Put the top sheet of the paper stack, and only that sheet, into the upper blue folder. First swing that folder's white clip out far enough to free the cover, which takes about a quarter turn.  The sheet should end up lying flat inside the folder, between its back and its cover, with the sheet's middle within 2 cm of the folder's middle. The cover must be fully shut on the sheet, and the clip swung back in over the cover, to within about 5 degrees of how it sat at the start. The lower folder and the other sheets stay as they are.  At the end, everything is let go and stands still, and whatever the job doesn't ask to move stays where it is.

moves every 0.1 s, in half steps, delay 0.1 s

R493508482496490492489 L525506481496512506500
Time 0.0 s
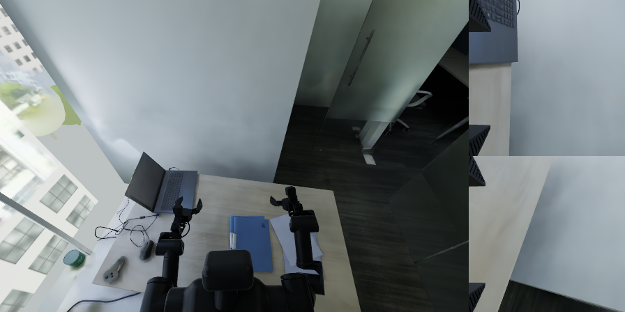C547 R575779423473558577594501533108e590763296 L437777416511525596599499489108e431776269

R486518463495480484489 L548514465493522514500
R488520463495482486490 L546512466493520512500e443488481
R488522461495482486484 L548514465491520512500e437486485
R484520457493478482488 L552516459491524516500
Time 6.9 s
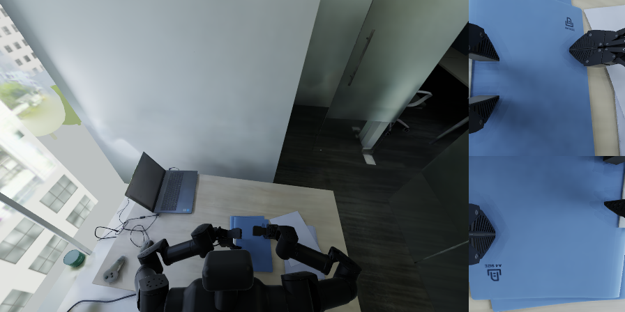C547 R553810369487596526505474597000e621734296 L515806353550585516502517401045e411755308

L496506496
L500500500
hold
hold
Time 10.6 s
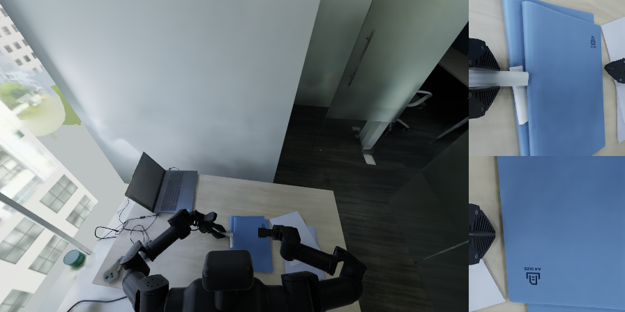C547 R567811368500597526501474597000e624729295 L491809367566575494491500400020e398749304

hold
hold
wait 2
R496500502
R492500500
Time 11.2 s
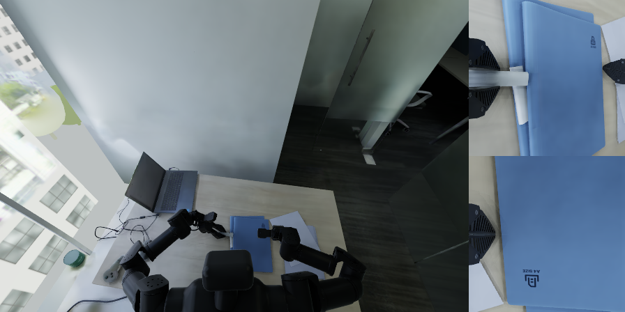C547 R567812368500596526501474596000e624729295 L491809367566574495491501400020e398749304

R488500495
R486500495
R484500495
R486500495
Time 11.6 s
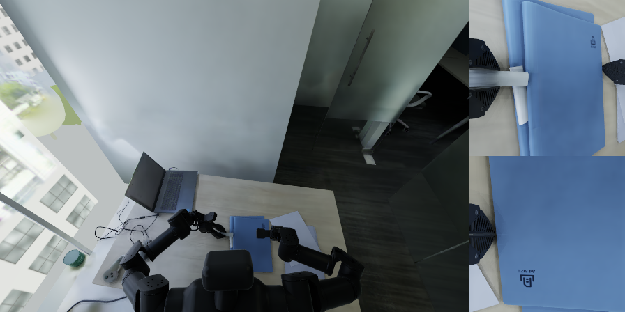C547 R565812368500596527502473596000e623731296 L491809367566574495491501400020e398749304

R490492495
R492482496
R494474500499500510500
R494472502501500520500
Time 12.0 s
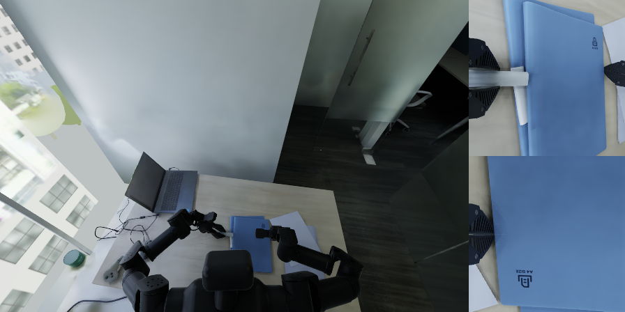C547 R564810367499597526503474597000e623730296 L490809367566575495491501400020e398749304

R492466502502498530500
R490462499502498536500 L504498498
R488454499502498538500 L506498496
R486452499502498538500 L508496496
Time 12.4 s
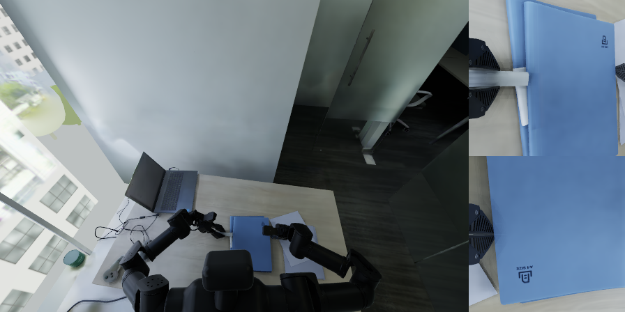C547 R562804367477594526508475596000e629718289 L490809367566575495492501400020e397749304

R508474504501502518500 L504498498
R520496501
R502502496
hold
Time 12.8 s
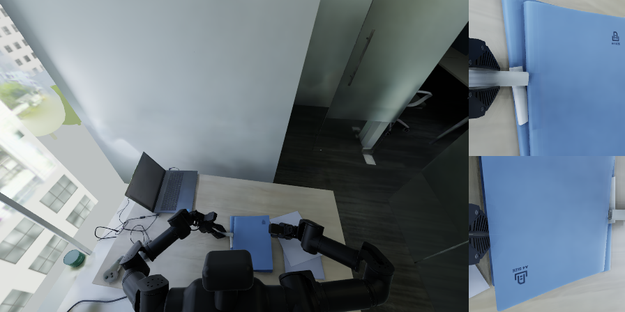C547 R561799367465590527512476596000e632700289 L491809367566575495491501400020e398749304

hold
hold
hold
R490478499499498514500
R480456501500498532500
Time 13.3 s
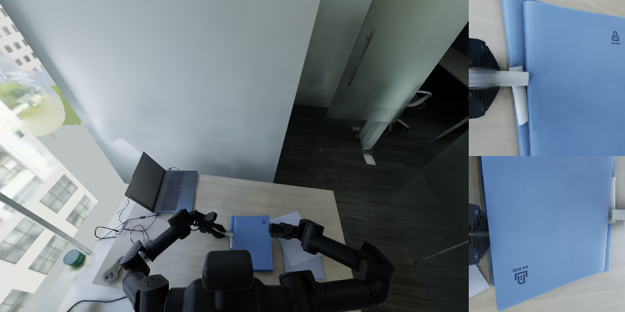C547 R560798366462589527512476596000e632698289 L491809367567574495491501400020e398749304

R488448505502502532500
R480450501500502534500
R462446502500500534500
R456448504500502532500
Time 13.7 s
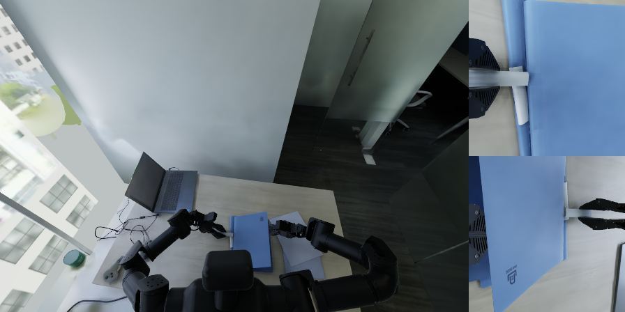C547 R553787367441576527517479596000e631686290 L491809367566575495491501400020e398749304

R440448503500502530500
R434450500500500530500
R430454498501498518500
R436460501
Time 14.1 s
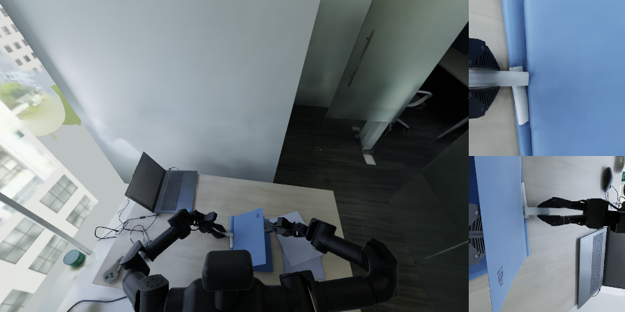C547 R541777367427563527521483596000e632690289 L491809367566575495491501400020e398749304

R440460503
R438466505
R430470504
R432468502
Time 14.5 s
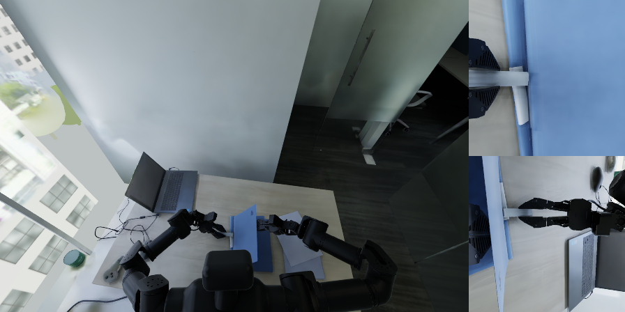C547 R530772367427563527521484596000e632699289 L491809367566575495491501400020e398749304

R430470504
R430478504
R436478501
R446484501
